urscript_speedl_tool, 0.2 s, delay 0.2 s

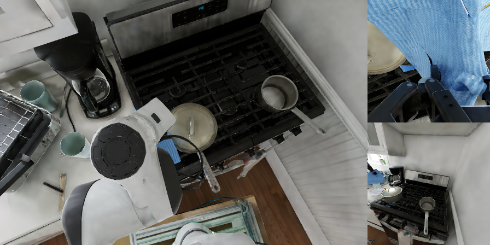R -104 586 192, -8 92 38, -100 -9 1, 41. Camera 894, 2 94 35, 100 -2 0

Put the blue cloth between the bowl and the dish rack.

speedl(in_tool([0.181, 0.206, 0.070, -0.14, -0.04, -0.03]), a=5)
rq_move(173)
